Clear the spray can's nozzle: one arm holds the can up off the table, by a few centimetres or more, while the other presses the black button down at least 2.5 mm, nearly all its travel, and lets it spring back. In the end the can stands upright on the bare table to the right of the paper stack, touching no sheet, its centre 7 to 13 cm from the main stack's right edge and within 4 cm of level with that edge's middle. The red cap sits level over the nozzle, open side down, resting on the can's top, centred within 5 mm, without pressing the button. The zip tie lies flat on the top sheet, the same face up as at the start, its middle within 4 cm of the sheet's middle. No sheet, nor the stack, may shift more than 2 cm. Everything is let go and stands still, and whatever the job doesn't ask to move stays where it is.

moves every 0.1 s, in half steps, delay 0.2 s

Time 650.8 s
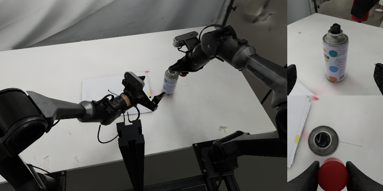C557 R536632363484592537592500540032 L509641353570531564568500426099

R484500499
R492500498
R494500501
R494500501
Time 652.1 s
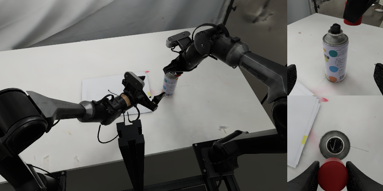C557 R532632363482592535589500545032 L509641353570531564568500426099

R491506525
R491504525
R491502523
R492500521
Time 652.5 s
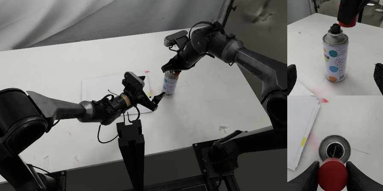C557 R531634366483593533589500546032 L509641353570531564568500426099

R494500521
R493500523
R494500521
R496498518
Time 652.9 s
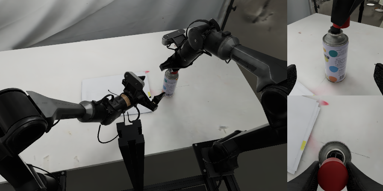C557 R529634368483593533589500546032 L509641353570531564568500426099

R500498512
R500498508
R502496509
R502496509
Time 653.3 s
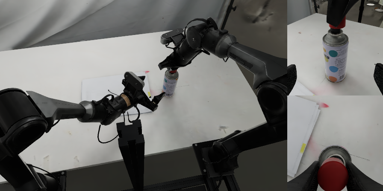C557 R529634370483593533589500546032 L509641353570531564568500426099

R502498509
R501498506
hold
hold
hold
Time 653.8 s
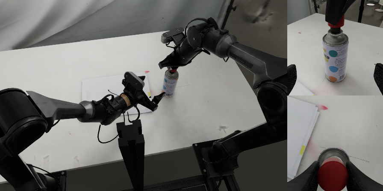C557 R529634371482592534589500545032 L509641353570531564568500426099

hold
R500504500
R502506500
R502512500
R502518498
R501518496
R503520496
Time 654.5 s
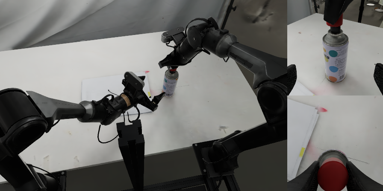C557 R529634372482592536589500545031 L509641353570531564568500426099

R503522496
R501520494
R501518494
R501516494
